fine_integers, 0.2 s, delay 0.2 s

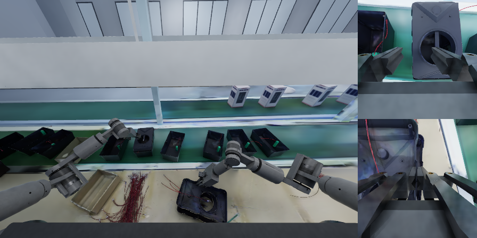R 410 -117 117, 10 32 -94, 96 -29 0, 3. L 737 381 178, 45 4 -89, 10 -100 0, 58. Base. Camera 105 1 901, 77 1 -64, 0 -100 -1
41043,-11652,11703,-23396,-17326,-4039,291,73699,38087,17783,-30320,-1469,-7269,5795,0,0,0

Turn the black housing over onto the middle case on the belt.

43510,-10186,19078,-24158,-13914,-4976,0,73645,37897,18074,-30411,-1618,-7313,6036,-1,0,5
